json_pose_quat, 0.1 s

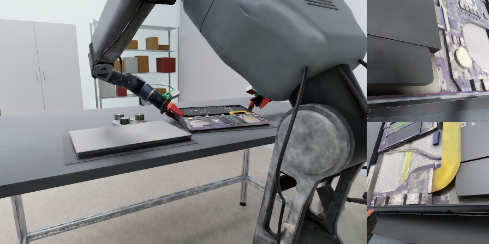R 306 -395 49, -21 78 -59, 91 -7 -41, 94. L 380 -27 36, -51 -62 -59, -85 29 43, 94. Camera -509 451 254, 85 -48 -23, -49 -87 0
{"right": {"position": [0.306, -0.395, 0.049], "rotation": [0.418, -0.712, -0.538, -0.169], "gripper": 0.094}, "left": {"position": [0.380, -0.027, 0.036], "rotation": [0.446, 0.591, -0.669, 0.072], "gripper": 0.094}}

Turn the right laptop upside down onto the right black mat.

{"right": {"position": [0.308, -0.392, 0.042], "rotation": [0.428, -0.707, -0.539, -0.164]}, "left": {"position": [0.380, -0.040, 0.040], "rotation": [0.454, 0.576, -0.676, 0.072]}}
